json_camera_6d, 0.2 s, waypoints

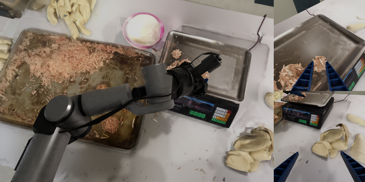R 393 290 617, -13 -56 82, 99 -10 9, 101. L 240 -53 739, 68 -20 71, 52 81 -28, 26. Camera 820, 0 -34 -94
{"right": {"position": [0.393, 0.290, 0.617], "rotation": [-0.030, -0.823, -0.567, 0.991, -0.100, 0.093], "gripper": 0.101}, "left": {"position": [0.240, -0.053, 0.739], "rotation": [0.518, -0.558, -0.649, 0.522, 0.807, -0.277], "gripper": 0.026}}

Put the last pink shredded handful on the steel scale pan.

{"right": {"position": [0.393, 0.290, 0.617], "rotation": [-0.030, -0.823, -0.567, 0.991, -0.100, 0.093], "gripper": 0.101}, "left": {"position": [0.241, -0.051, 0.744], "rotation": [0.517, -0.559, -0.649, 0.521, 0.806, -0.279], "gripper": 0.024}}
